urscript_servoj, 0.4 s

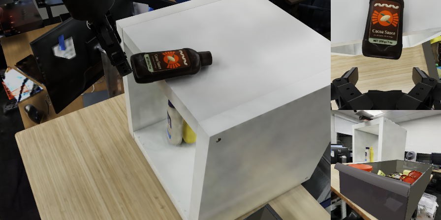R joints -197 -95 82 -94 -88 -5, 530 -13 474, 28 -5 -96, -20 -98 -1, 85. Camera 348 -487 847, 35 60 -72, 86 -51 0
servoj([-3.4357, -1.6573, 1.4329, -1.6333, -1.5415, -0.0920])
rq_move(1)

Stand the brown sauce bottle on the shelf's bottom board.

servoj([-3.4220, -1.4796, 1.1803, -1.4224, -1.5638, -0.0382])
